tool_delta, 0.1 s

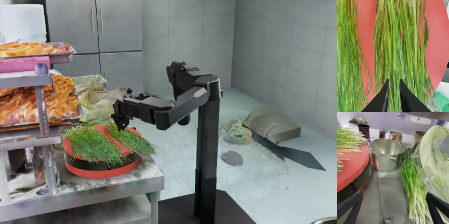R -301 726 2066, -91 30 -28, -33 -15 93, 99. L -256 722 1715, -16 94 30, 86 -1 50, 16. Base. Camera 909, 0 34 94, 100 0 0

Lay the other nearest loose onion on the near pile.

R500500500 L504501485498498498501 B500500500
